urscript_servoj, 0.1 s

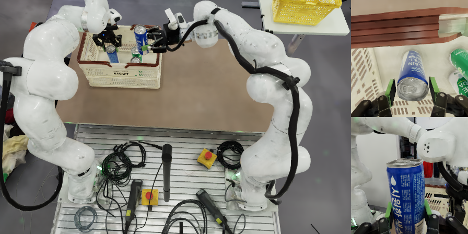R joints 6 24 26 -99 87 104 -120, 473 141 310, -35 94 0, 94 35 0, 53. L joints -18 8 10 -112 -1 120 -7, 581 330 131, -1 0 -100, 2 -100 0, 62. Camera -268 -20 1130, 43 0 -90, 4 -100 2
servoj([0.1055, 0.4155, 0.4547, -1.7293, 1.5177, 1.8160, -2.0936]) # right
rq_move(99) # right
servoj([-0.3162, 0.1338, 0.1798, -1.9526, -0.0170, 2.0907, -0.1252]) # left
rq_move(76) # left

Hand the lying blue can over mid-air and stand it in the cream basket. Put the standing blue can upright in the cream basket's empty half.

rq_move(216) # right
servoj([-0.3177, 0.1097, 0.1796, -1.9142, -0.0115, 2.0296, -0.1300]) # left
rq_move(0) # left
